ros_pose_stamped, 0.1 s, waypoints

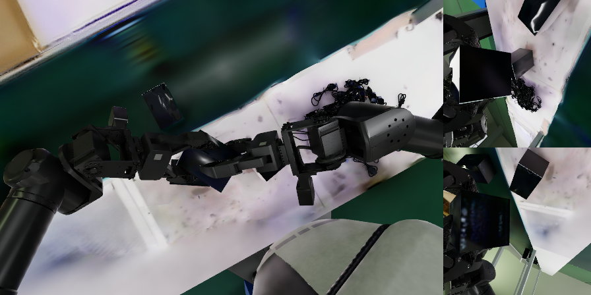R 302 85 246, 30 86 -42, -25 49 83, 72. L 300 76 245, -43 -69 -57, 44 -72 54, 68. Camera 292 55 890, 3 -2 -100, -48 -88 0
right_pose: {position: {x: 0.3017, y: 0.0850, z: 0.2460}, orientation: {x: -0.029, y: 0.842, z: 0.502, w: 0.197}}
right_gripper: {position: 0.0721}
left_pose: {position: {x: 0.2995, y: 0.0761, z: 0.2450}, orientation: {x: 0.878, y: 0.128, z: -0.299, w: 0.352}}
left_gripper: {position: 0.0675}

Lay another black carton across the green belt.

right_pose: {position: {x: 0.2997, y: 0.0815, z: 0.2440}, orientation: {x: -0.026, y: 0.841, z: 0.503, w: 0.196}}
right_gripper: {position: 0.0661}
left_pose: {position: {x: 0.3014, y: 0.0796, z: 0.2510}, orientation: {x: 0.877, y: 0.125, z: -0.303, w: 0.351}}
left_gripper: {position: 0.0924}
